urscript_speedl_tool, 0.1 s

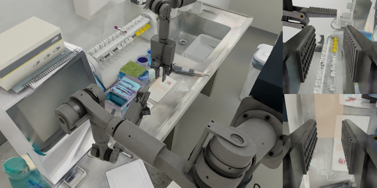R 85 749 800, 1 100 1, -83 0 55, 25. L 20 756 714, 36 -5 93, 10 99 1, 28. Camera 961, 0 73 68, 100 0 0

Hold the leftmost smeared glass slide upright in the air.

speedl(in_tool([0.006, 0.000, -0.007, -0.01, 0.01, -0.14]), a=5) # right
rq_move(191) # right
speedl(in_tool([0.007, -0.001, 0.005, -0.04, 0.06, 0.11]), a=5) # left
rq_move(166) # left
